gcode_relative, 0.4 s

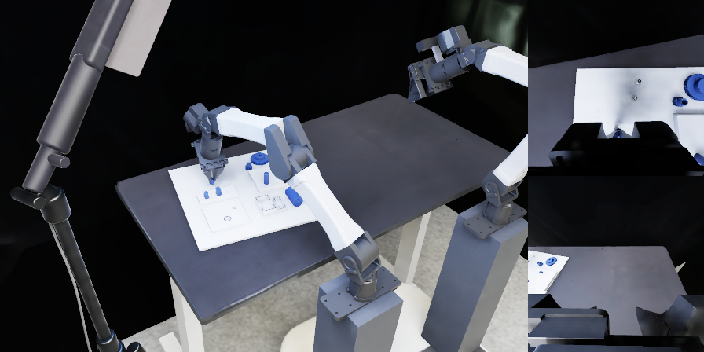R 339 -251 235, 77 0 -64, 1 -100 0, 74. L 539 365 45, 46 -8 -88, -17 -98 0, 10. Camera -520 848 886, 69 -43 -58, -53 -85 0

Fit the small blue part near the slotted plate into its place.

T2 G91 G1 X0.2 Y-0.2 Z-0.1 A0.0 B0.1 C0.2 S0.0
